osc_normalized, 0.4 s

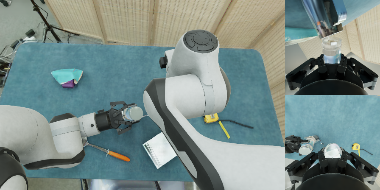R 508 -114 239, 1 0 -100, 25 -97 0, 53. L 460 20 148, 31 -95 5, 89 31 34, 51. Camera 273 -3 856, 35 0 -94, 6 -100 3

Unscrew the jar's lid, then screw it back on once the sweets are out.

[0.000, 0.000, 0.000, 0.000, 0.000, 0.000, 0.69, 0.104, 0.043, -0.005, -0.155, 0.402, -0.026, 0.73]
